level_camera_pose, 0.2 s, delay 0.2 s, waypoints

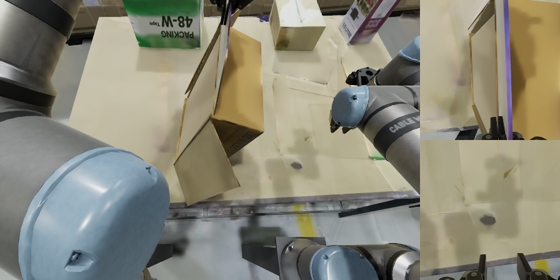R 425 586 327, 0 100 0, 100 0 -10, 36. L 35 297 451, -12 99 1, 99 12 -10, 5. Camera 900, 1 90 44, 100 -1 0
R606646332500600500600500490036 L509574363488599501599512490005

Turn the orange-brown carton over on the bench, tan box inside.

R600646333500600500600500491036 L501577364479598502597521490000
